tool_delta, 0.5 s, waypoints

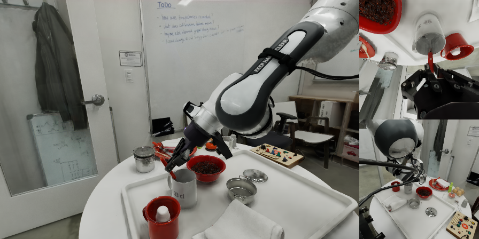R -41 270 454, -64 77 0, 0 0 -100, 15. Camera 415, -1 25 97, 100 3 0

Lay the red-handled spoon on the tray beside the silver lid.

R408499414500500500485
